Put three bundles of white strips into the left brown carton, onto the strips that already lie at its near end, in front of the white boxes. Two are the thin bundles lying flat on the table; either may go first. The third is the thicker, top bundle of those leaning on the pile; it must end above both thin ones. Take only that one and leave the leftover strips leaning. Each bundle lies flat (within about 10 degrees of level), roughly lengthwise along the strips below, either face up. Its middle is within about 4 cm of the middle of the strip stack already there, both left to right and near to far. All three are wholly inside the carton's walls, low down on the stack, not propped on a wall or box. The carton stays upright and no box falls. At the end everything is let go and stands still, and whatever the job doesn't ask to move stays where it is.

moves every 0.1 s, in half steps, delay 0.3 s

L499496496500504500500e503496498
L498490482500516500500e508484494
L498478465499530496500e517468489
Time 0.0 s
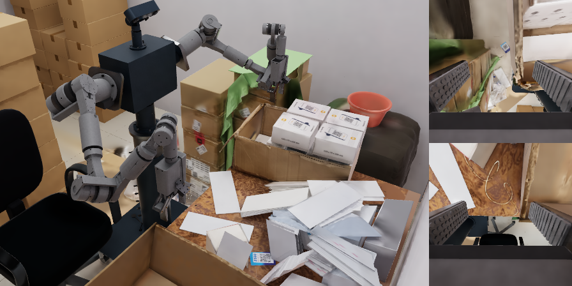C535 R468724471498600500447499415082e421694464 L572724660502600501447502415083e568703693

L495468453501542494500e524450482
L491460443501552494500e529436478
L486454440503560493500e531422477
L482450440506564494500e531408477
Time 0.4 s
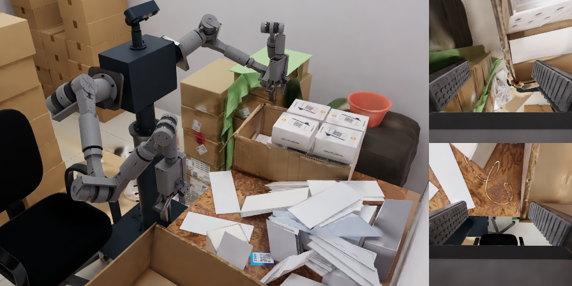C535 R468724471498600500447499415082e421694464 L571720652505600500430503429082e571696691

L478450445507564496500e526402481
L474452450508564497500e521396484
L474454457509562499500e517392489
L473458467507554500500e509396496
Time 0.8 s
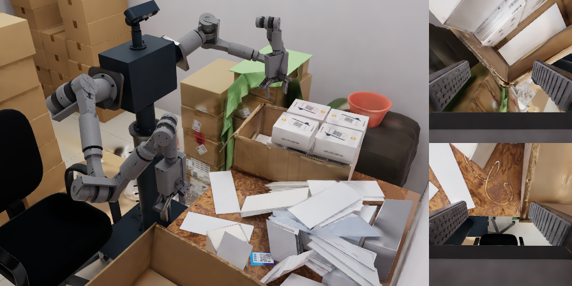C535 R468724471498600500447499415082e421694464 L566709638508600499405508471082e577678687

L474462472507550503500e503398501
L477464477506544506500e499404506
L479466480504536507500e494412509
L483470485502530506500e491424511
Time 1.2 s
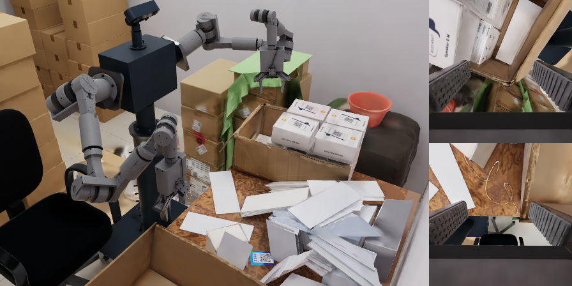C535 R468724471498600500447499415082e421694464 L560701630508600501402508517082e579656685

L487474487499524506500e492436513
L489478488499518506500e492450513
L492484491499512506500e494464509
L495490496499506503500e496482505
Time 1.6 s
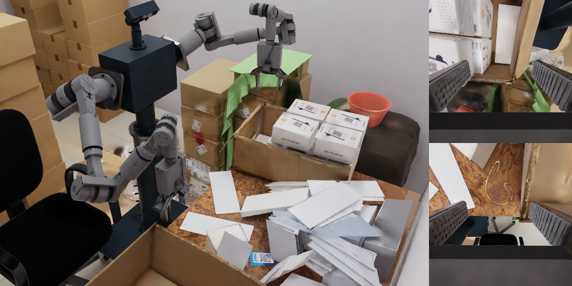C535 R468724471498600500447499415082e421694464 L555694625503600501409503541082e578639687

Le499494503
hold
hold
hold
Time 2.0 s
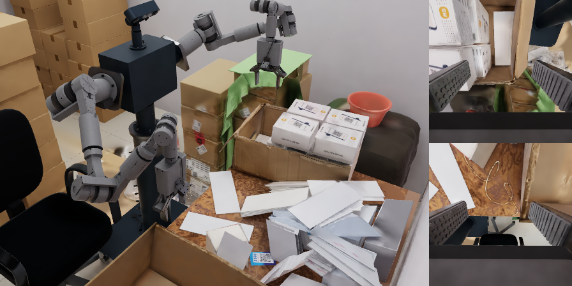C535 R468724471498600500447499415082e421694464 L554692624502600500411502546082e577633688

hold
R533516507501492487460
R567530513501482476460
R588542528501476468461
R607546537502474463481
R602548555502478470500
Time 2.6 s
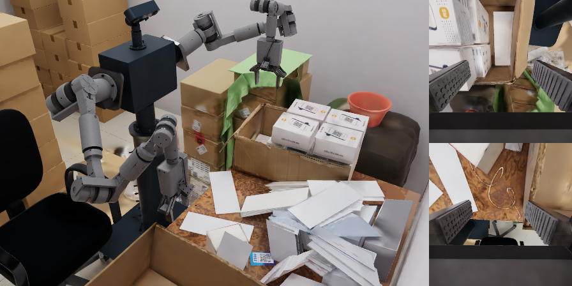C535 R476726472508600500452504412054e421698465 L554692624501600500411501546082e577633688

R595546567500482478505
R581560578495488489500
R565570579491496497500
R562582572484500494500
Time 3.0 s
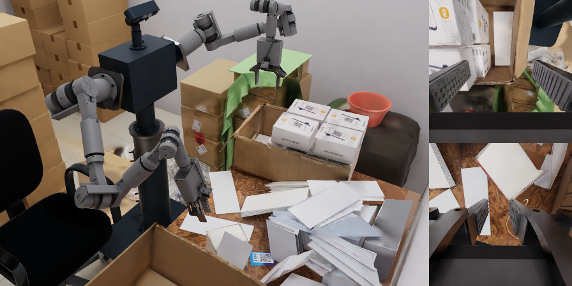C535 R498736483531595503470513405032e421707473 L554692624501600500411501546082e577633688

R563590562479504487500
R554580548483500482500
R547562534488498479500e470542530
R524534518495500489500e481520511
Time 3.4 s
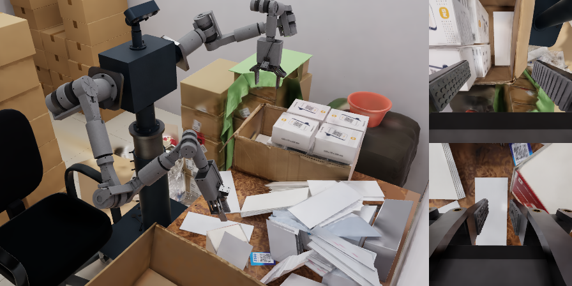C535 R513753497536593491470503405032e424716484 L554692624501600500411501546082e577633688

R502510506
hold
hold
hold
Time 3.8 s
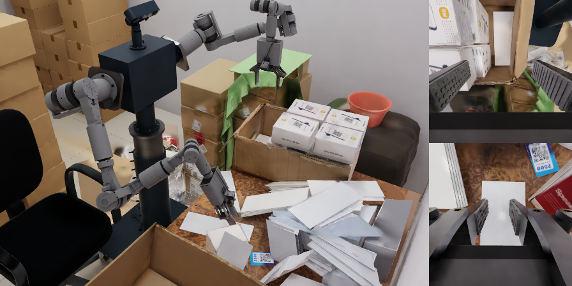C535 R518762502544589487471500404032e421723489 L554692624501600500411501546082e577633688

R529508490
R560516482
R576524481500504500500
R587532478
R556536487
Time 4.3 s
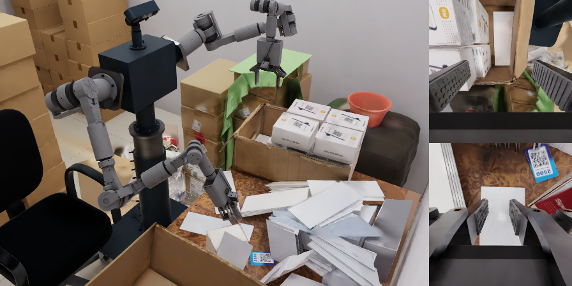C535 R525763499545588487470501404032e425721491 L554692624501600500411501546082e577633688

R527534494
R512522499
R501514502
R498508501
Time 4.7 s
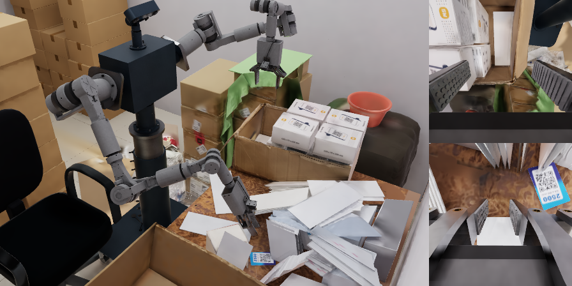C535 R538770496545588486469501405032e432719494 L554692624501600500411501546082e577633688

R500506500
R500506500
R500506500
R500506500
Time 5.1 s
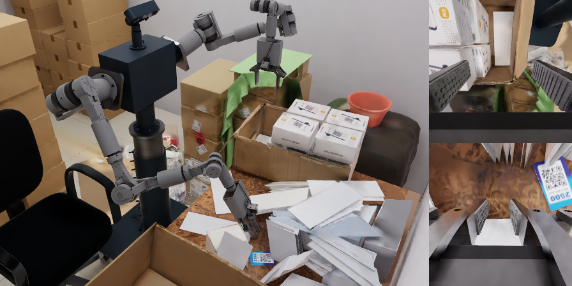C535 R538772496545588486469501405032e432720495 L554692624501600500411501546082e577633688

R500506500
R500504500
hold
hold
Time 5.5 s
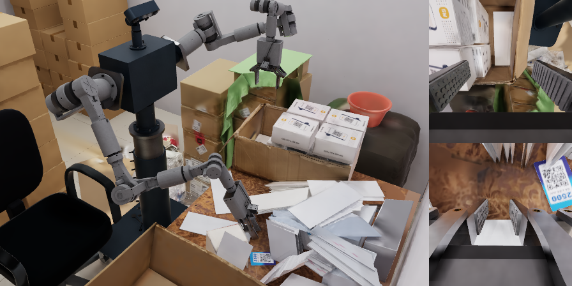C535 R538772496545588486469501405032e431720495 L554692624501600500411501546082e577633688

hold
R484502506
R471502507
R452502511
R438502512
R432504514
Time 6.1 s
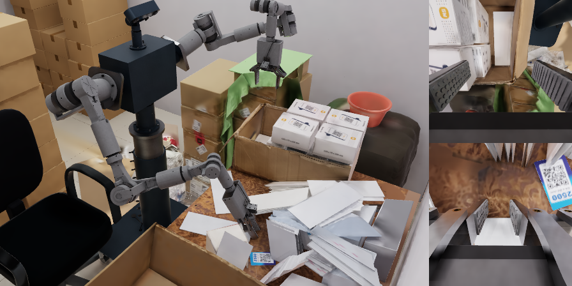C535 R536772497546588486469501405032e428722495 L554692624501600500411501546082e577633688

R430504513
R430504513
R430504513
R442504510
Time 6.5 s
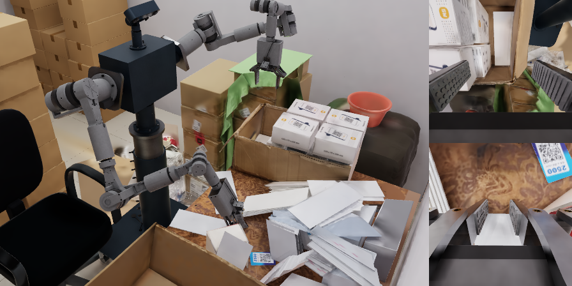C535 R523772500546588486469501405032e419726492 L554692624501600500411501546082e577633688

R451506509
R478492503
R497480499
R514464500499498496500
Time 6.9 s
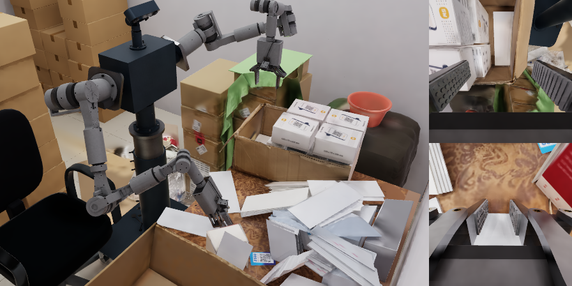C535 R511772502547587486468501405032e411728490 L554692624501600500411501546082e577633688

R526450499499494488500e507478471
R555472499498484465500e454498471
R576504495496476447500
R538518489496478440500
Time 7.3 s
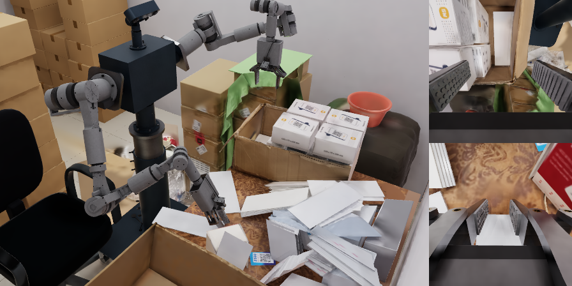C535 R512766502548587487471502404032e406729489 L554692624501600500411501546082e577633688

R506514484496484433500
R446504483504494437500
R396496485512498442500
R365494489521502452500
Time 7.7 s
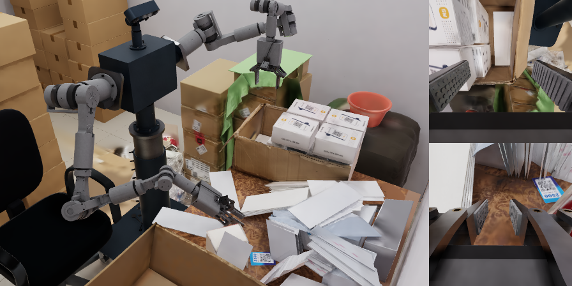C535 R525763501585552495490508401032e383730486 L554692624501600500411501546082e577633688

R351492496530504463500
R351492503541504475500
R351498508549502484500
R352504509557500488500
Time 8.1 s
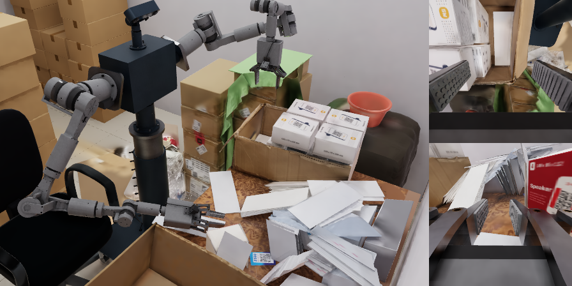C535 R504758499599517499495523403032e353726487 L554692624501600500411501546082e577633688

R354508508563496494500
R360520509568492501500e467420457
R369528513571490506500
R380540518570486511500
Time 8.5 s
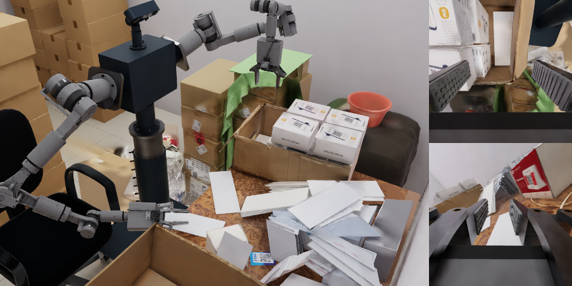C535 R468756501600501503501566425032e333710482 L554692624501600500411501546082e577633688

R388542519569482514500
R407552526562480517500
R426550530552476516500
R474534522531484511500
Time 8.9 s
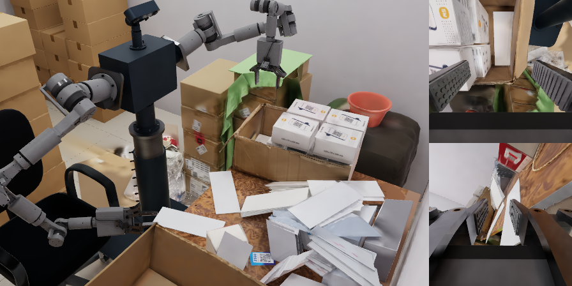C535 R441763504599503514501596473032e330699475 L554692624501600500411501546082e577633688

R516516516512494504500
R516504509
R504500502
hold
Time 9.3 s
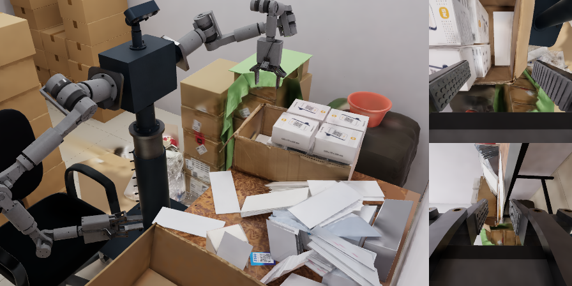C535 R434771509596505527495600498032e334698472 L554692624501600500411501546082e577633688

hold
R521502503
R543502510
R557500513
R562500514
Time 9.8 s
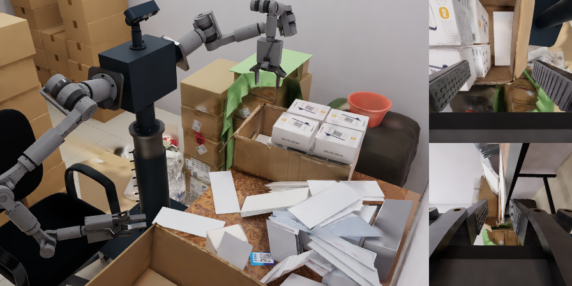C535 R436772510596506527494600498032e336700472 L554692624501600500411501546082e577633688

R547500512
R530500509
R515500504
hold
